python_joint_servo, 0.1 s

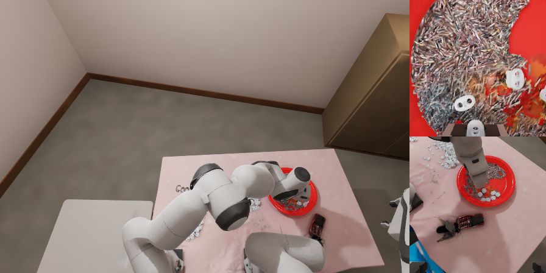R joints -7 -44 -62 -133 -20 102 -56, 113 -625 370, 21 24 -95, 74 -67 0, 78. L joints -59 46 -6 -97 9 143 -8, 295 -376 50, 2 -1 -100, -30 -95 0, 12. Camera -107 20 1199, 57 1 -82, -1 -100 -2
right.servo_j([-0.125, -0.771, -1.082, -2.327, -0.357, 1.775, -0.983])
right.gripper.move(0.078)
left.servo_j([-1.023, 0.807, -0.105, -1.687, 0.158, 2.503, -0.133])
left.gripper.move(0.012)

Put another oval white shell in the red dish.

left.servo_j([-1.026, 0.864, -0.113, -1.626, 0.141, 2.481, -0.149])
left.gripper.move(0.009)
